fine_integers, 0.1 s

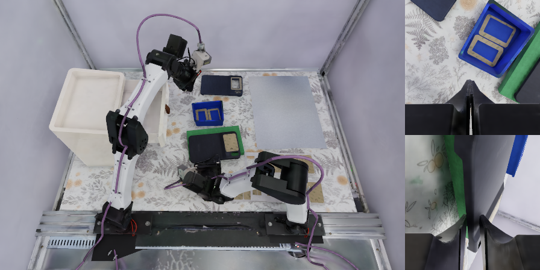R 244 -28 37, 89 6 -45, 44 5 89, 18. L 480 67 188, 36 -49 -79, -82 -58 -2, 0. Camera -182 7 951, 51 2 -86, 1 -100 -1
24427,-2794,3668,14785,16156,9792,1812,47995,6657,18790,24238,-12652,8370,0

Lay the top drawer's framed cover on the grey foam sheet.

24362,-2526,3641,14856,16363,9765,0,47990,6656,18767,24239,-12651,8360,0
